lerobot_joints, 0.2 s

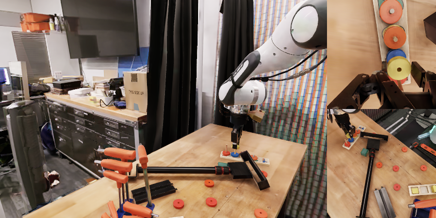R joints -30 26 -8 -109 7 135 -55, 504 -382 68, 0 1 -100, -22 98 1, 36. Camera 153 463 475, 68 -69 -25, -72 -70 -2
{"j1.pos": -30.1, "j2.pos": 26.3, "j3.pos": -7.9, "j4.pos": -108.5, "j5.pos": 6.9, "j6.pos": 134.5, "j7.pos": -54.6, "grip.pos": 45}

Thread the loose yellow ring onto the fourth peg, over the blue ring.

{"j1.pos": -29.7, "j2.pos": 25.7, "j3.pos": -8.2, "j4.pos": -109.0, "j5.pos": 6.8, "j6.pos": 134.5, "j7.pos": -54.5, "grip.pos": 0}
